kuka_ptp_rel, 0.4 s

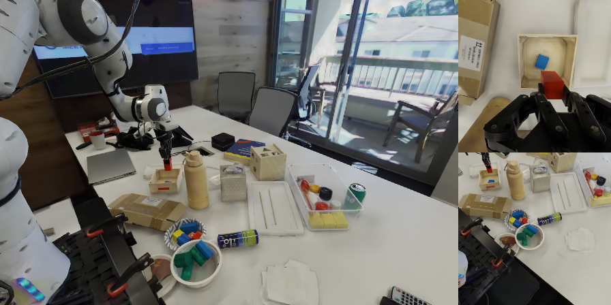R joints 37 43 -1 -105 -2 147 77, 510 375 148, 0 -2 -100, 64 77 -2, 32. Camera 134 -514 655, 58 68 -46, 75 -66 -2

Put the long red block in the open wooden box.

PTP_REL {A1 0.00, A2 -0.06, A3 0.00, A4 -0.08, A5 -0.16, A6 -0.01, A7 -0.09}
GRIP(0.0)
